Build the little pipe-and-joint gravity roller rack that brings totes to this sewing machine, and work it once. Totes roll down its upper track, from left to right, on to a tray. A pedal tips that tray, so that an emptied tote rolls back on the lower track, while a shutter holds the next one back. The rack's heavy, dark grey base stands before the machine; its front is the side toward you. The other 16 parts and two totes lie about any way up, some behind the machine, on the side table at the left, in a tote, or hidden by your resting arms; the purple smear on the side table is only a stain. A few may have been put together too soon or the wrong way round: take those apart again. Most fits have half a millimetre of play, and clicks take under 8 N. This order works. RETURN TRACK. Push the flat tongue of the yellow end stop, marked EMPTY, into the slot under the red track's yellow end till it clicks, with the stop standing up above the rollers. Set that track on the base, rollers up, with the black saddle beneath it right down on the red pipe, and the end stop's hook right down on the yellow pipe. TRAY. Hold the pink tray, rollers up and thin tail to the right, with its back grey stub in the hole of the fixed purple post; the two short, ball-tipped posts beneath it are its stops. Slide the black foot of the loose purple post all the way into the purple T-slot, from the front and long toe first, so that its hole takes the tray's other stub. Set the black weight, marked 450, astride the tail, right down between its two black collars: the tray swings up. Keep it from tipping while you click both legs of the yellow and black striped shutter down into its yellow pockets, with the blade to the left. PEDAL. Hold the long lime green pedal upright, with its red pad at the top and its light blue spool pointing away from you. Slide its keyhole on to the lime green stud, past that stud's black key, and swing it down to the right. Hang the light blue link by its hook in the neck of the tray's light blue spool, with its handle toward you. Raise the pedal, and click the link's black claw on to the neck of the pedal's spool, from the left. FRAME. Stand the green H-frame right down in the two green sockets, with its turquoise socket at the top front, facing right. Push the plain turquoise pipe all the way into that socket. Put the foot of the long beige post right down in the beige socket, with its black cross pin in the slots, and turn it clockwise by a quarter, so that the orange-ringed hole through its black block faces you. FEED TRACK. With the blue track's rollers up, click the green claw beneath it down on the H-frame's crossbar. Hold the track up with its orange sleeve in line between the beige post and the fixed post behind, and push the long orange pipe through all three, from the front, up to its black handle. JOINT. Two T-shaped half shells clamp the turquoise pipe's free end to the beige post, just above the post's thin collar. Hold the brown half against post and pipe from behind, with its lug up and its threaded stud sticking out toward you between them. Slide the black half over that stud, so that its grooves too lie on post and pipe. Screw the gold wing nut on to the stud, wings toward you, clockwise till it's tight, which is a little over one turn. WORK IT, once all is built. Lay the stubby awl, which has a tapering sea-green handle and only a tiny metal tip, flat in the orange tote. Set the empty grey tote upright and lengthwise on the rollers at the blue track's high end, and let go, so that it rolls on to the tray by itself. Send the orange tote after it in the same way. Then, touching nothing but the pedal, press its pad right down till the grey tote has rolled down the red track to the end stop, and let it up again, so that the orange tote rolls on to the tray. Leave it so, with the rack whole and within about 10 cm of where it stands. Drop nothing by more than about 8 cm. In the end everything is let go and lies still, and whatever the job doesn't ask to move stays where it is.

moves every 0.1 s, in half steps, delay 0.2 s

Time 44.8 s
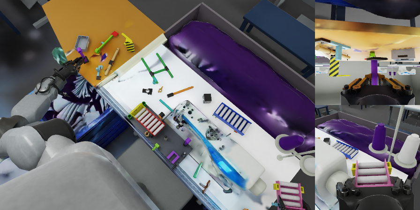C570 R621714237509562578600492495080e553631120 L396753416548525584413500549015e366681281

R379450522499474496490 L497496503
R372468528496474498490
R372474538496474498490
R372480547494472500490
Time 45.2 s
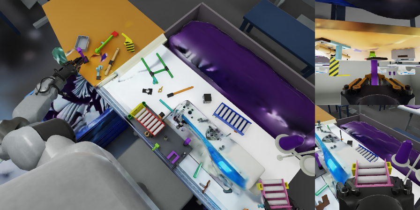C570 R601705240499564577599489510080e544632115 L396752416548525585413501549015e367683280

R372484554493474501490 Le512516487
R375488560491474502490 Le514518485
R373492564491474502490
R374500565493476504490
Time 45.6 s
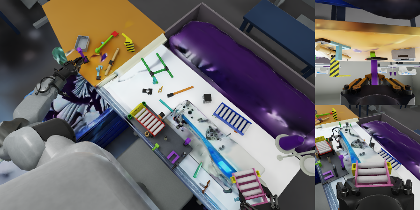C570 R573703251484569571595492530080e547631117 L396752416548525584413500549015e368684279

R371506568491474505490
R372518565490474506490
R370524567490474506490
R372538562490476506490 Le512514490
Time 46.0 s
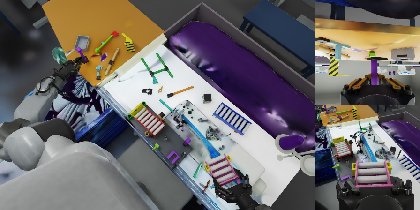C570 R551704264473572563590497543080e562629128 L396752416548525584413500549015e369685278

R375546563491476505490 Le514516488
R379562556490476506490
R381570552492476507490
R394582549493476504490
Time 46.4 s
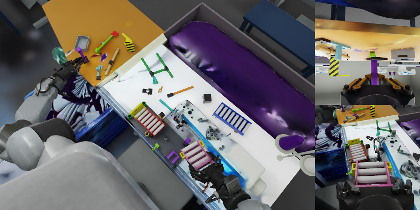C570 R529714277463575555584502555080e581629152 L396752416547525584413500549015e370686277

R399590545493476504490e556516670
R419592541496480501490e538520655
R438592529496482498490
R456578522497486497490 Le509510492
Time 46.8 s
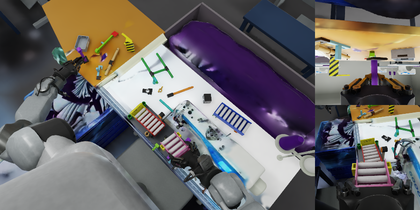C570 R514731287455576548576504565080e591633178 L396752416548525584413500549015e370687277

R467568517497490497490 Le511512491
R478552511500492497490
R487542506500494497490
R493534504499496498490
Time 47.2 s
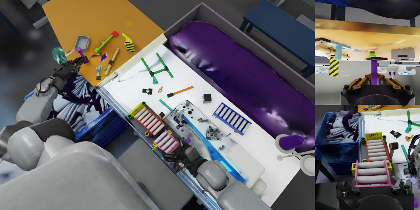C570 R509742291455577545572502569080e593637192 L396752416548525584413500549015e371688277

R494530505500496497490e498506531
R494530505500496497490e499506530
R494530502499494496490
R496516501
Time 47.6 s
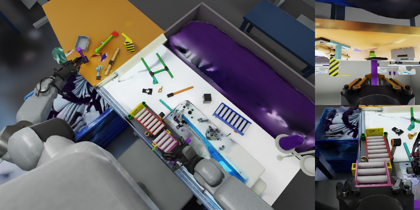C570 R509749292455578544571501571080e592640197 L396752416548525584413500549015e371688277

R493506498
R496502498
R496502498
R496502498
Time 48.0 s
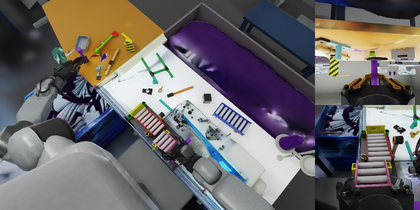C570 R509751292456578543570500572080e592640200 L396752416548525584413500549015e371688276

R495500497
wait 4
R503502503
R507504505
R509506508
R507504505
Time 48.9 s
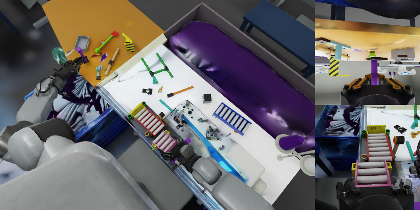C570 R509751293456578543570500572080e592641200 L396752416548525584413500549015e371688276

hold
hold
hold
R504500505
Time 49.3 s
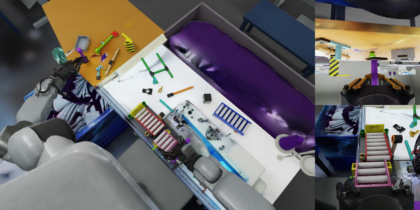C570 R510752293456579543570500572080e592641201 L396752416548525584413500549015e371688276

R507500508
R508500509
R508498512
R509496513
R509496511
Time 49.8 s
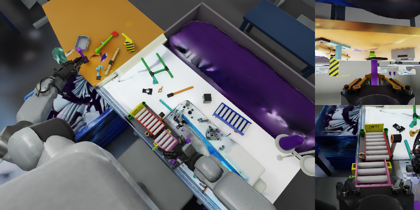C570 R511752294455579543569500572080e592641201 L396752416548525584413500549015e371688276

R509496511
R510498512
R510496512
R509496511
